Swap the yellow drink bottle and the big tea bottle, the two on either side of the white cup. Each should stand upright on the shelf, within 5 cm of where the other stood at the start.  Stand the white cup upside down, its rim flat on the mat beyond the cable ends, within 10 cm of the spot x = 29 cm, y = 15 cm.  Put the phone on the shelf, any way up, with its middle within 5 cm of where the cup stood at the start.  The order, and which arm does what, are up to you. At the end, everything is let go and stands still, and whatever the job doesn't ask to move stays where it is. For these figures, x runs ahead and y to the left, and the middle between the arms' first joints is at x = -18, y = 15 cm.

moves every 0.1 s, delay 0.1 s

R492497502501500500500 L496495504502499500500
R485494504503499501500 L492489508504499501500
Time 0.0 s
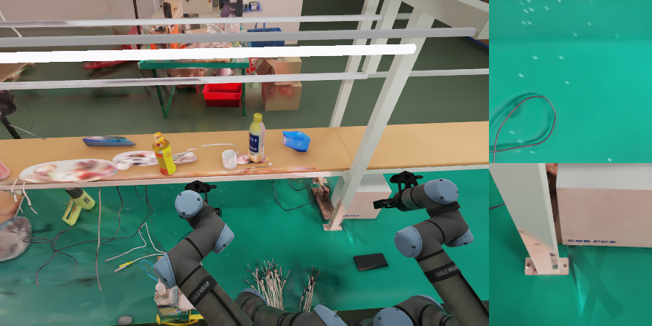C544 R645719414496588547600501507087 L461718401499588547600499505088

R467487509506498502500 L483476517509497502500
R452480513509497502500 L475464525513495503500
R433473517513496503500 L465450535519493504500
R419467521515495504500 L458440543523491506500
R409463524518494505500 L451432549528489507500
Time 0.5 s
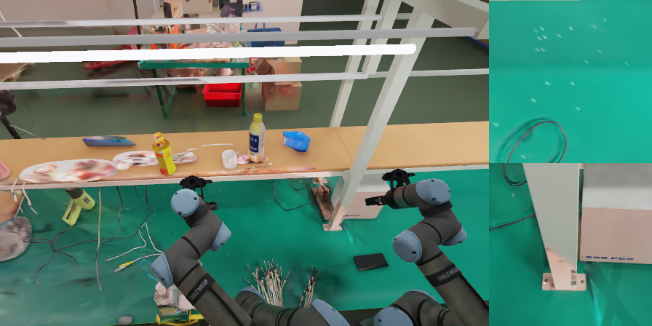C544 R634715417494585553600501509087 L456711407495583555600500508088

R403460525519494506500 L447428553532488508500
R399459527520494506500 L446428553536487508500
R398459528521493506500 L446429552538487509500
R397460530522493506500 L450437547538487509500
R397460531523493506500 L454442543537487508500
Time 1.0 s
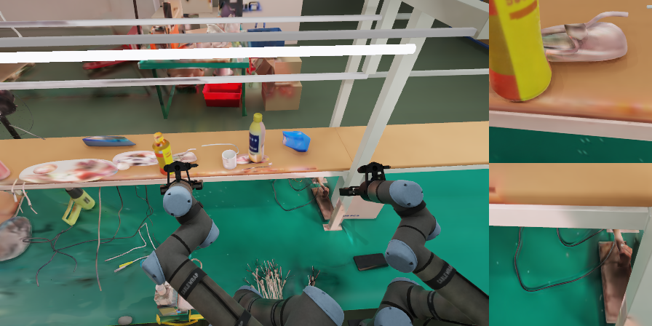C544 R605704425486572568599504516087 L440690423480559578597504522088

R397460533523492507500 L460450537535488508500
R398461534524492507500 L464457532532489507500
R398461535525492507500 L472467525527491506500
R399462537526491507500 L478474519521493505500
R400463538527491507500 L486483512514495503500
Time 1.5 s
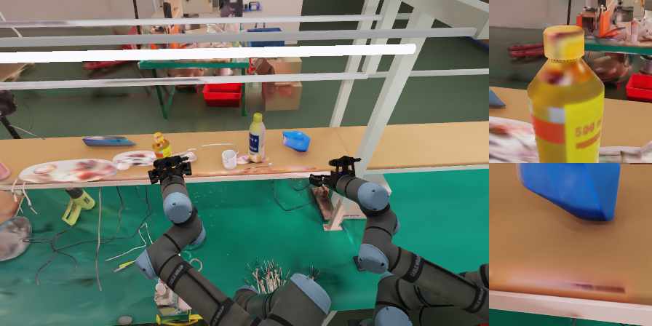C544 R574692436476552582597505525087 L428675434466527590594502535088

R401463539528491508500 L492490508509497502500
R402464541529491508500 L496495504505498501500
R404465542530491508500 L498498502
R411468540529491507500
R419472538527492507500
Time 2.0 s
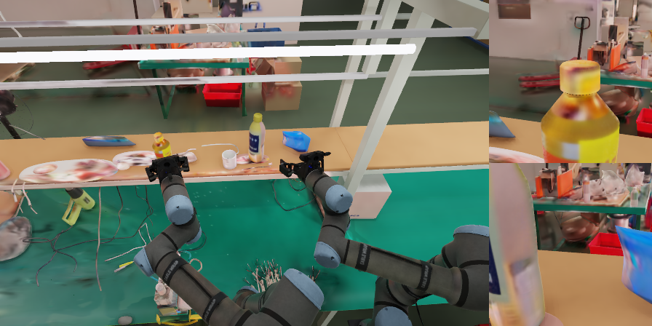C544 R544681448464524590593504536087 L425672436462518591592500538088

R435478531522493506500
R450483525517495505500
R467489516511497503500
R481493510507498502500
R490496505504499501500
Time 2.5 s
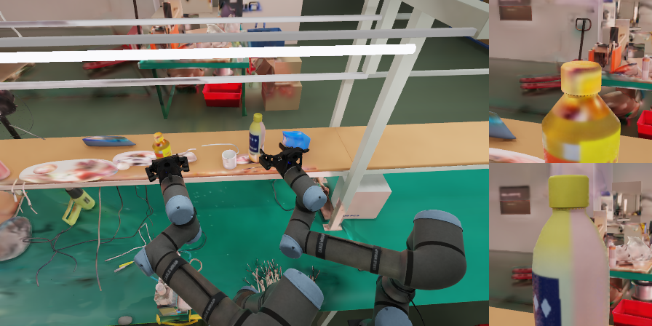C544 R525674457457503590590501543087 L425672436462517591592500539088

R495498502
R498499501
hold
hold
hold
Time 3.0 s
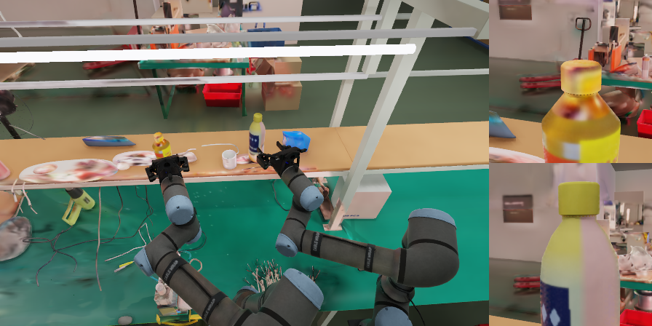C544 R523673457456500590590500544087 L425672436462517591592500539088

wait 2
R496504507 L497501508
R493507514 L493503516
R486513526 L487506530
R481518536 L482508541
R477522543 L478510548
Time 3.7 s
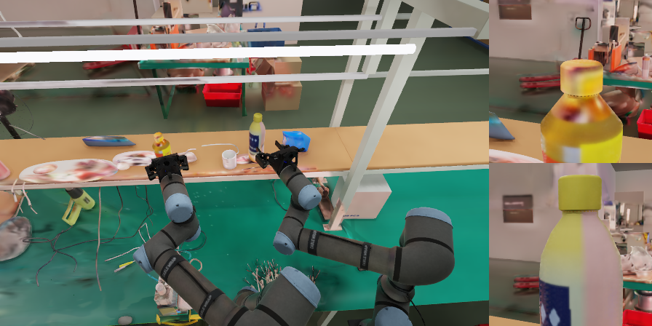C544 R522675461456500590590500544087 L424673440462517591592500539088

R475524547 L476511553
R478522544 L478510549
R480519539 L481509544
R486514527 L487507531
R491509517 L492504520
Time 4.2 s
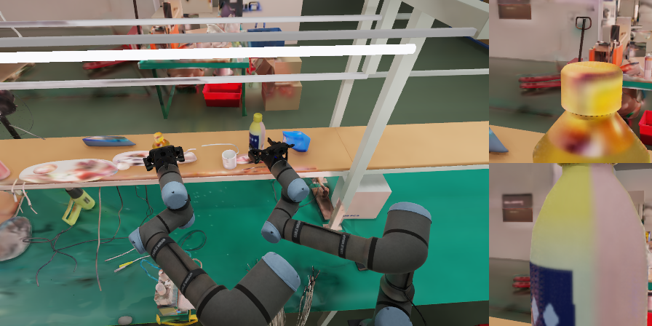C544 R515681473456500590590500544087 L417676454462517591592500539088

R495505509 L496502511
R498503504 L498501506
R499501502 L499500503
L499500502
hold
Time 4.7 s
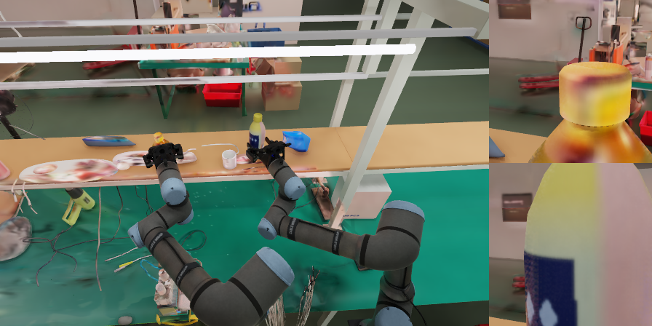C544 R513683477456500590590500544087 L416677457462517591592500539088

hold
hold
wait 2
R501500499500500500460 L500500500500500500460
R501499499500500500460 L500500500500500500460
R501499500500500500460 L500499500500500500460
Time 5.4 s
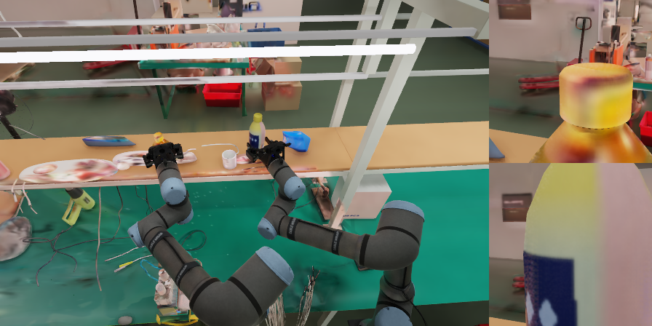C544 R513683477456500590590500544087 L415676458462517591592500539088

hold
R500491500500500500460 L500491499500500500460
R500483499500500500460 L500482499500500500460
R497465494500498500460 L493467495500500500460
R495449489500497500460 L486453491500499500460
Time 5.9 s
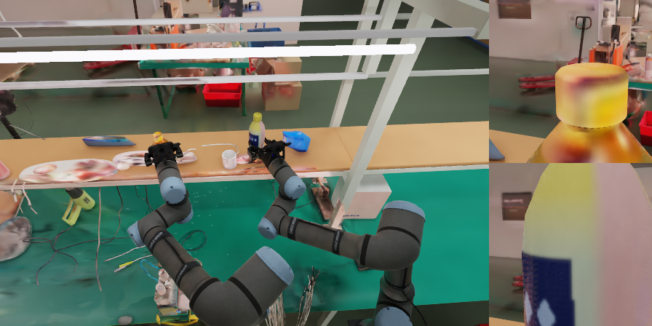C544 R513682477456500590590500544068 L415675458462518591592500539069

R485443472500490500490 L465454483500497500490
R476442456500484500490 L447458476500495500490
R457452445500478500490 L427468469500493500490
R442461438500473501490 L412476464500492500490
R423473444501472501490 L410484464500492500490
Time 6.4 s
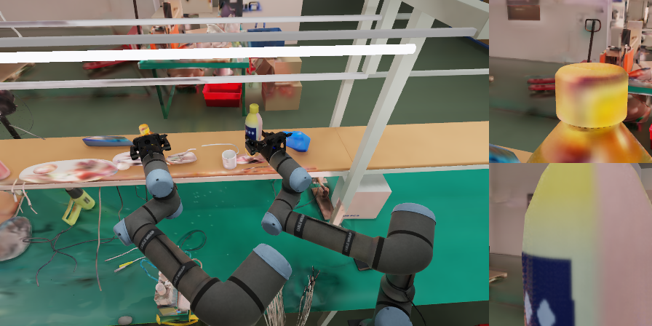C544 R508667468446501584584500554067 L404663453459518589591500542069

R409481452501472501490 L412488465500493500490
R399489464501475501490 L427492471500494500490
R391496474500477500490 L442494477500495500490
R388502482500480500490 L462496484500497500490
R387507487500482500490 L477498490
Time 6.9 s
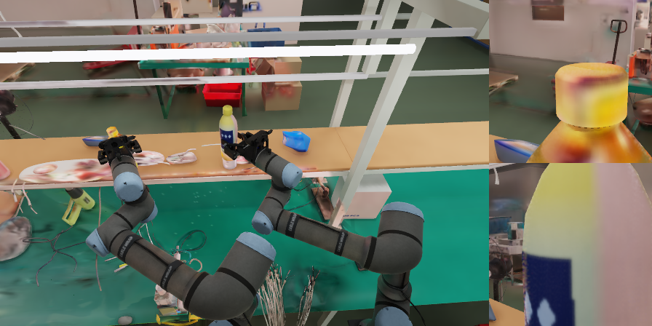C544 R481661454425500567567500575067 L380659443453518586588500548069

R387513491500485500490 L488498495
R387517494500487500490 L494499497
R387522497500490500490 L497499499
R388526500500492500490
R394531502500494500490
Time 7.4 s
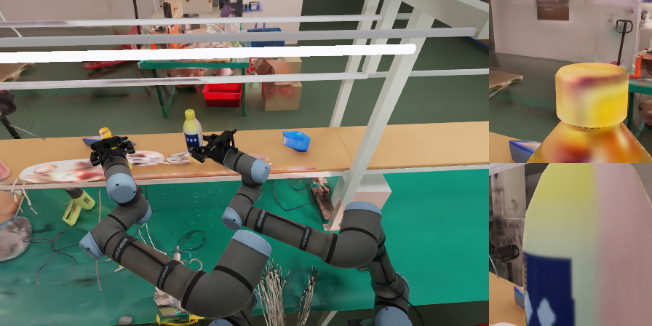C544 R447665452416500554554500584067 L375659441452518586587500549068

R399536503500495500490
R419542504500496500490
R438547505
R458543505
R473538505
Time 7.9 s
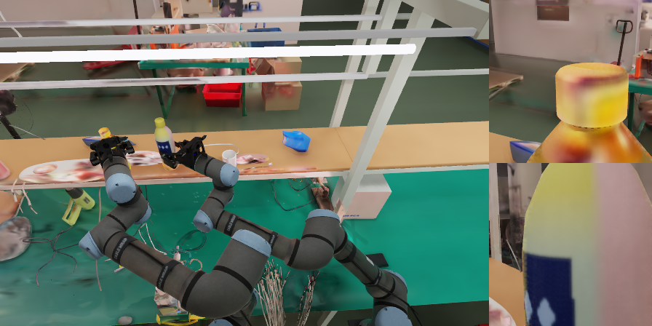C544 R419675453413500550550500587067 L375659441452518586587500549068

R484527503
R491517502
R496509501
R498505500
R499502500
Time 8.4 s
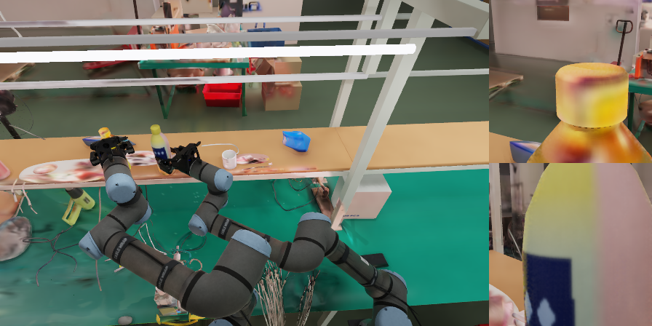C544 R414683454413500550550500587067 L375659441452518586587500549068

R499502500
R499502500
hold
hold
hold
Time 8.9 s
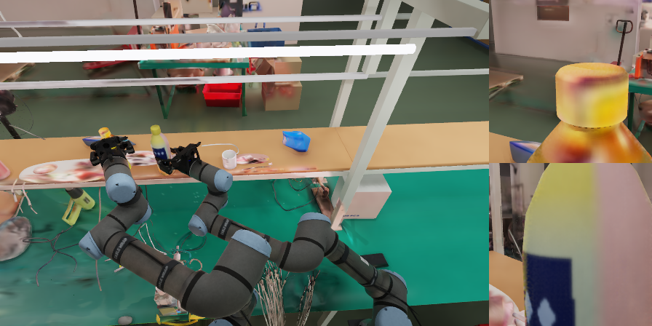C544 R414683454413500549549500587067 L375659441452518586587500549068

hold
R500500500500500500520 L508500497
R500500500500500500520 L516499495
R507499496500500500520 L535497489500502500490
R514498492500500500520 L551495483
R531493482500500500516 L571494477500504500490
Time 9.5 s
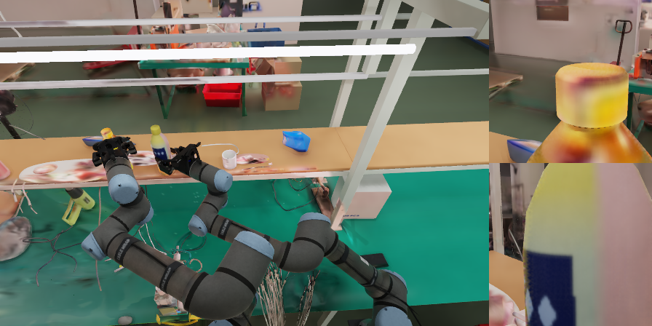C544 R414684454413500549549500587079 L379659440452518586587500549068

R547486473 L586493473500505501490
R566484466 L598493474500506501490
R581483460 L605493477500507501490
R594486461500502500500 L609494486500509500490
R603488463 L611495493500510500490
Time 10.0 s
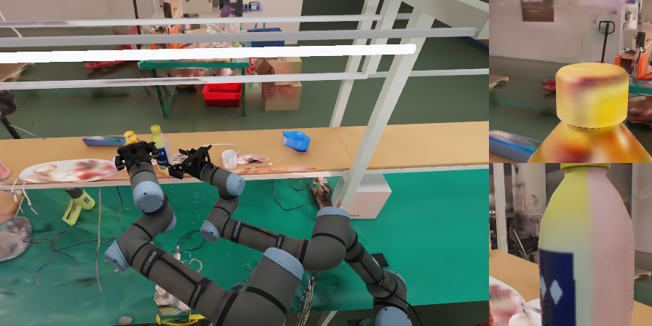C544 R428681446413500549549500587087 L404656433456517588590500544068

R608491467500503500500 L611496504500512500490
R611493471500504500500 L611497513500513500490
R613495474500504501500 L610498521500514500490
R614497476500504501500 L610499527500515500490
R614501476498503501500 L609500531500516500490
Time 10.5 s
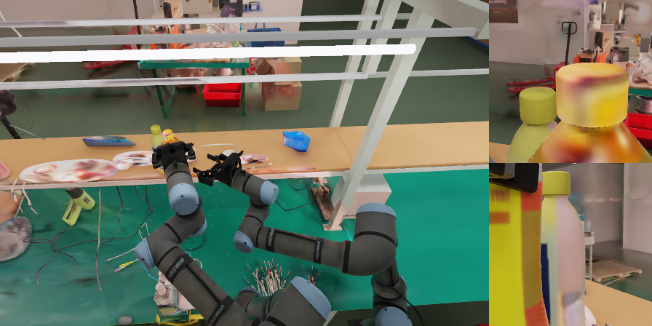C544 R459679436414501552552500586087 L438655435468517593594500533068

R613506476497502502500 L609499533500516500490
R611514476494501503500 L608499535500516500490
R609521475491499504500 L608498536500515500490
R606531474487497506500 L607500539500514500490
R603539474484495507500 L606501542500513500490
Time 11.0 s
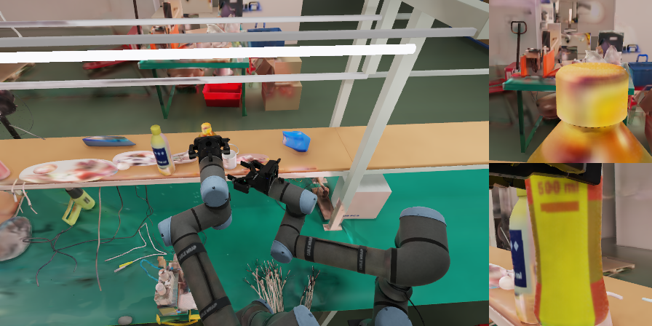C544 R492681429415501553553505585087 L470655446483518597599500517068

R598549473480493509500 L603504549501511500490
R593557473477492511500 L600506554501509500490
R589564473474490512500 L594510560501507500490
R585569473472489513500 L589514564500505500490
R583572473471488513500 L575526559
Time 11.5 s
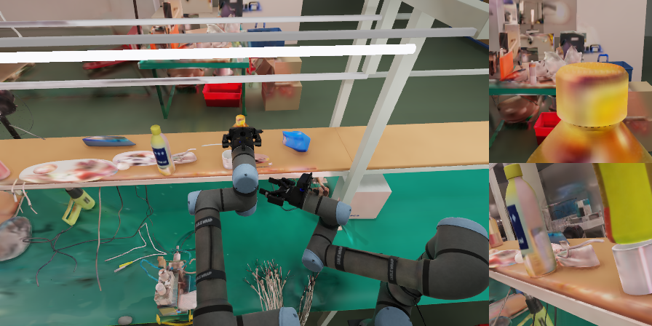C544 R521697422411504546545528585087 L500657461494517598600500506068

R581573472470488513500 L563538552
R581574472470488513500 L544547539
R580575472470488513500 L529553527
R574569474472489512500 L517547517
R568563476474490511500 L509542510
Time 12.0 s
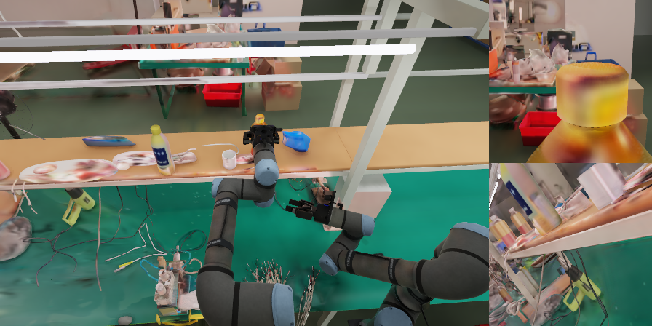C544 R545719414406503533529558576087 L517668475496518598600500504068

R555550480479492509500 L505528506
R543540484484493507500 L502518503
R529526489490496505500 L501510502
R518516493494497503500 L500505501
R510508496497499502500 L500503501
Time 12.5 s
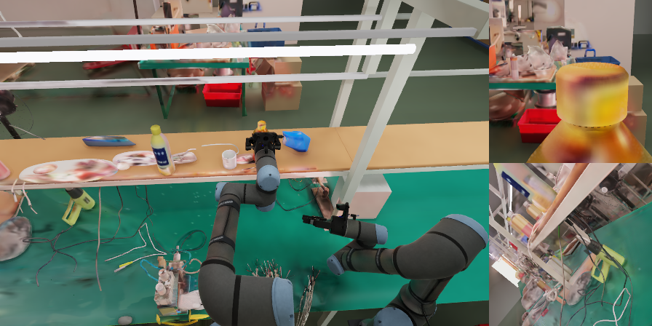C544 R560734409403501524517575564087 L519676477496518598600500504068

R505504498
R503501499
hold
hold
hold
